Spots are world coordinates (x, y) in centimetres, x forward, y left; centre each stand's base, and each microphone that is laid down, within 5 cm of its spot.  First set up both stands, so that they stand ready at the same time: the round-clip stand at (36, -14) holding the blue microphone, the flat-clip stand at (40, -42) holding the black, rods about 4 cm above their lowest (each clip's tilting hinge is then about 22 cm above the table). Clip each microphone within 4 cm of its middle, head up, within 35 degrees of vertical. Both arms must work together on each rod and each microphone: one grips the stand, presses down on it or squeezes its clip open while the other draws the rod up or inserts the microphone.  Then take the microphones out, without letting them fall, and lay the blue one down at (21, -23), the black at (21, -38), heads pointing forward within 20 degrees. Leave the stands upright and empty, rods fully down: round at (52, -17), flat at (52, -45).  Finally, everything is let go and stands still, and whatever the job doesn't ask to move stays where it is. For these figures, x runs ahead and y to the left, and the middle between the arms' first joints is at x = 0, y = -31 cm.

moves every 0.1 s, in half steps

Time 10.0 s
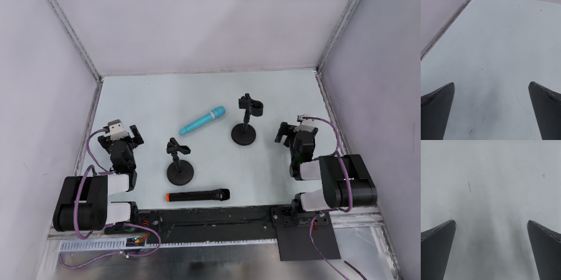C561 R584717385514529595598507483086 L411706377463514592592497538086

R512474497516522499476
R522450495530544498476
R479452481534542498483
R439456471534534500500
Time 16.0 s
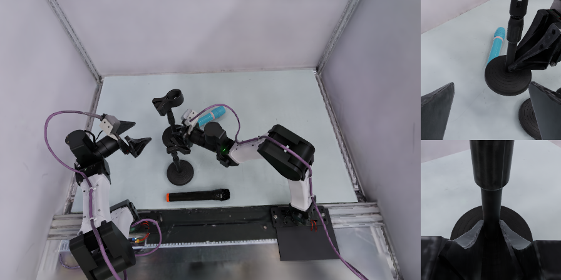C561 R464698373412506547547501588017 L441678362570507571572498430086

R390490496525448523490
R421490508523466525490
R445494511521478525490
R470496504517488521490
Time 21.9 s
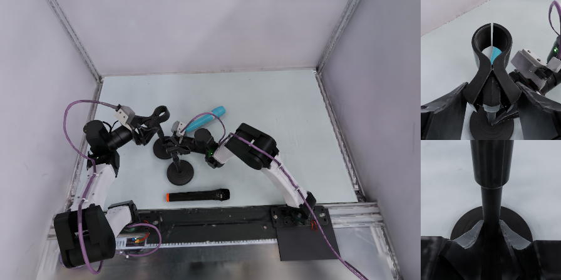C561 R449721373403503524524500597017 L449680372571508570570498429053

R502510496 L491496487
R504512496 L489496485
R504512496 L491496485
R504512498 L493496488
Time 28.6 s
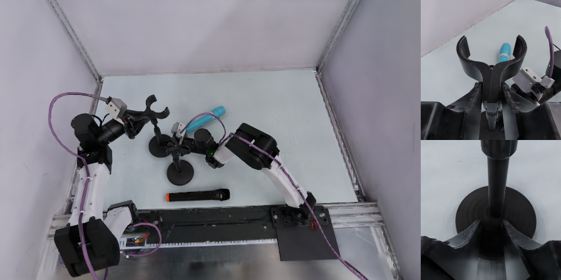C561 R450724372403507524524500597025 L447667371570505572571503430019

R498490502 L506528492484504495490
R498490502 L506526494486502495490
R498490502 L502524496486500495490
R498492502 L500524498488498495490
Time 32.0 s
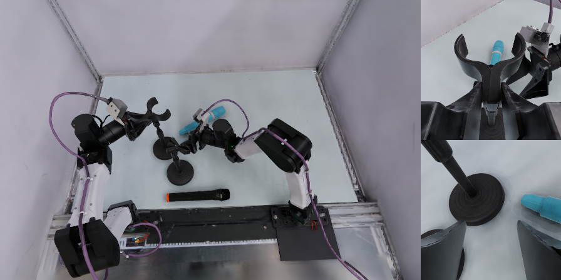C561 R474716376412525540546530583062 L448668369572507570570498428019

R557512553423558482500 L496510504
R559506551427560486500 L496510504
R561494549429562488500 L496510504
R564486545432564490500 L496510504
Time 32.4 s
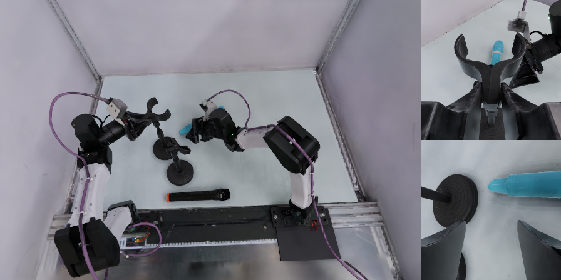C561 R480718383425544550566547558062 L448668369572507570570498428019

R564484541434564491500 L496510504
R566486534434566491500 L496510504
R567490526434566491500 L496510504
R567492522434566491500 L496510504
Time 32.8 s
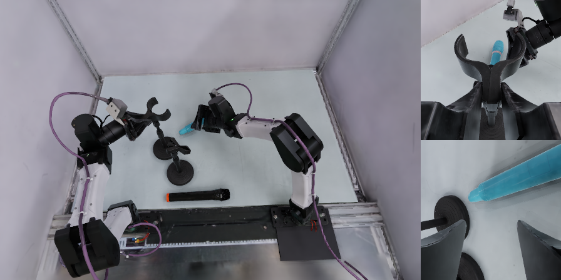C561 R487715391445563554581557515062 L448668369572507569570498428019

R565496517435566489500 L496510504
R563504513435568487500 L496510504
R564522507433568484500 L496510504
R564544499429568482500 L496510504
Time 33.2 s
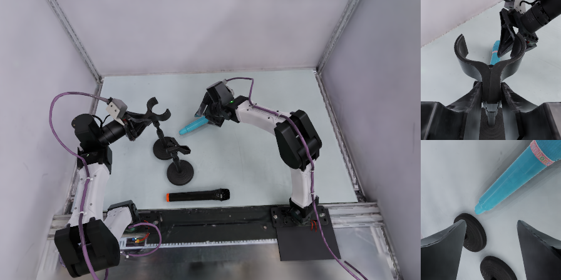C561 R492710397461576551579556477062 L448668369572507570570498428019

R564552493425570480500 L496510504
R560550495429570480500 L496510504
R556542495433570480500 L496510504
R546538504445562485500 L496510504
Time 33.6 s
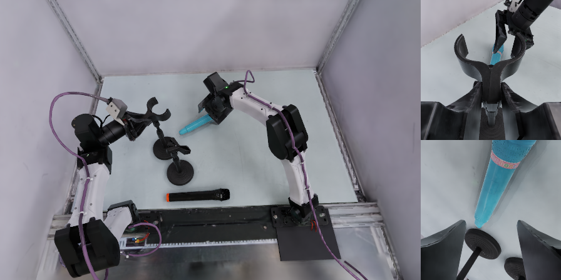C561 R496714401477590537568542440062 L448668369572507570570498428019

R537536514453554487500 L496510504
R531532516466540490500 L496510504
R525528511476528493500 L496510504
R526522495482518491500 L496510504
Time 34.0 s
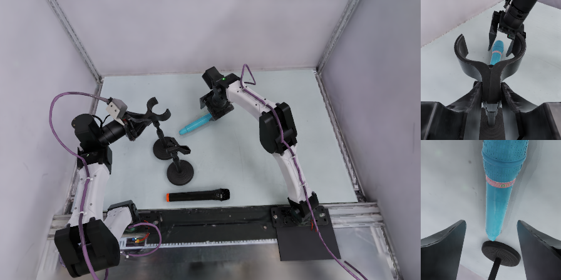C561 R496716407483594531556535425062 L448668369572507569570498428019

R523514487486510491500 L496510504
R519510487488506491500 L496510504
R519512487490504491500 L496510504
R519512487490504491500 L496510504
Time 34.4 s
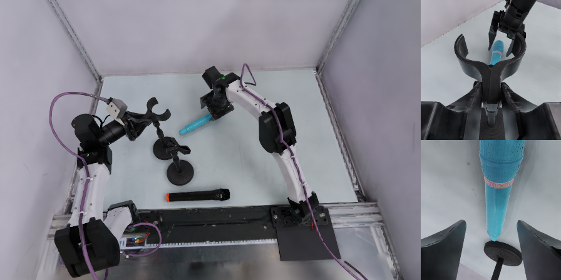C561 R497716407485594529553533422062 L448668369572507569570498428019

R519514487490504491500 L496510504
R519512489490502491500 L496510504
R514510493494502494500 L496510504
R510506497 L496510504
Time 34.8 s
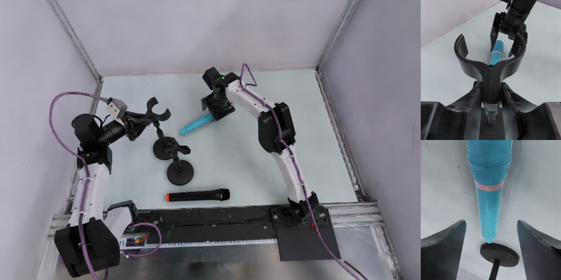C561 R499718405488596526554528420062 L448668369572507569570498428019

R506502498 L496510504
L496510504
L496510504
L496510504
R487508511502500502500 L496504506502496502490
R473516525506500506500 L496500506504496502490
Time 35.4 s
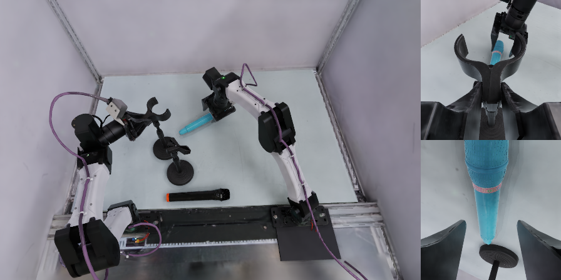C561 R499718405489596526553528420062 L448668369572507569570498428019

R473538527504502504500 L496500506
R475556527 L496500506
R479552521502500502500 L496502506
R479542519 L496502506
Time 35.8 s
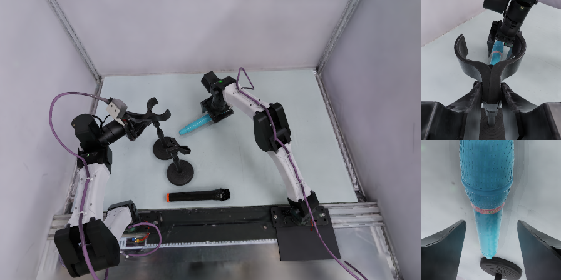C561 R498726408489596525553526419062 L448668369572507569570498428019

R483530515 L496502506
R483522513504498502500 L496502506
R485516511 L496502506
R487516509 L496502506
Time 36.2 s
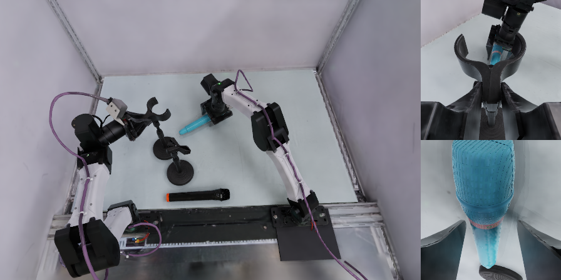C561 R497730408490597524553526419062 L448668369572507570570498428019

R487510509 L496502506
R485502511504498504500 L496502506
R485502511504498504460 L496502506
R485504511504498504460 L496502506
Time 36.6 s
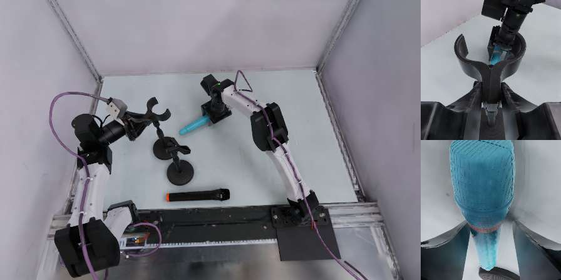C561 R497731409490597524553525419042 L448668369572507570570498428019

R487502509504498504460 L496502506
R490500505504498502467 L496502506
R496504496500498500467 L496506506500496500490
R505508484494498496467 L496510504498496500490
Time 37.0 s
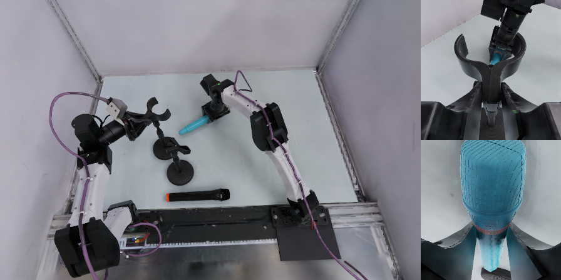C561 R496731409489596525553527419034 L448668369572507570570498428019

R509492480494494494490 L496504502494496500490
R511478479492490492490 L496498500492496500490
R500440506510476497490 L492456508502492502490
R486402535528462501490 L487414515512490505490
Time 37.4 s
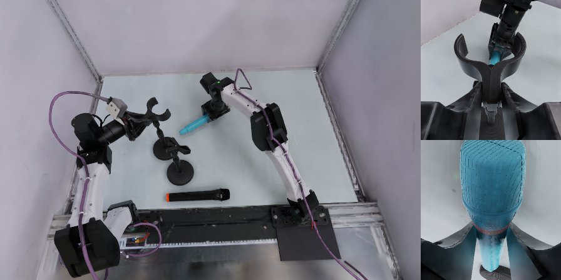C561 R496728410489596526556528422034 L448668369571508569570496429019

R495388548542450502490 L488376541524486505490
R509382553548442501490 L490340568542482508490
R524384547552440501490 L518350579552490511490
R526364547558438503490 L544356578561498511490
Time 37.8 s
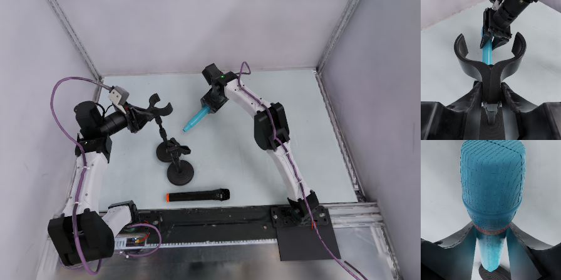C561 R497720417481591538573539444034 L451667374571515569570485430019

R514344539564434507490 L539384564561500511490
R498332536568432510490 L523410555560498509490
R483338525569430512490 L498434544552490509490
R477346517570430510490 L486458537546488508490
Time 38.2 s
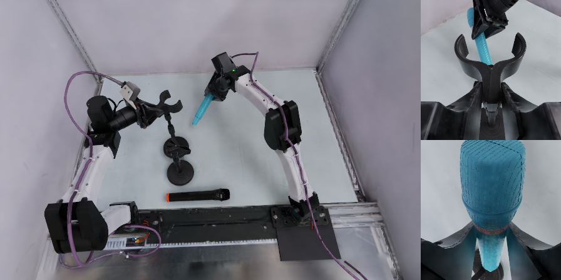C561 R499706423468580551582550473034 L457667378575513565566487426019

R472354507570432510490 L482472533542488508490
R470352500570432510490 L482484531536488510490
R464350492571432512490 L480498529528486509490
R461346486573432512490 L480512529520486509490
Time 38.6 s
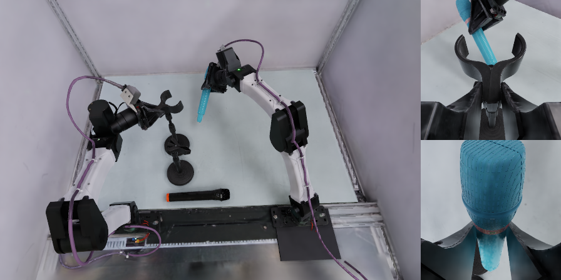C561 R495693424448564557583554515034 L458668378576508565565492424019

R457348476575432512490 L478512529518484509490
R456350470577434512490 L478514529514484509490
R452354457579434512490 L479508527514484509490
R449358449579434512490 L478506529511484511490
